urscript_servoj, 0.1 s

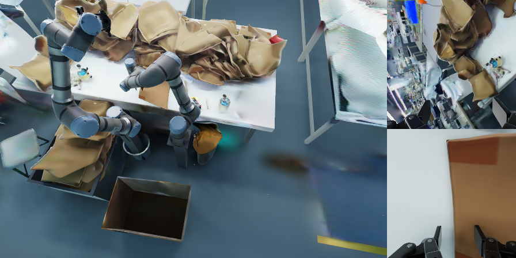R joints -26 -113 -109 -48 90 55, 366 210 744, 0 0 -100, 15 -99 0, 49. L joints -115 -60 -60 -125 145 41, 162 248 1495, 57 64 -52, -49 -24 -84, 88. Camera -621 -458 2162, 44 8 -89, 20 -98 1
servoj([-0.4562, -1.9701, -1.9055, -0.8369, 1.5735, 0.9551]) # right
rq_move(111) # right
servoj([-2.0104, -1.0470, -1.0475, -2.1822, 2.5308, 0.7194]) # left
rq_move(0) # left

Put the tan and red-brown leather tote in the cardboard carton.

servoj([-0.4569, -1.9714, -1.9087, -0.8352, 1.5717, 0.9559]) # right
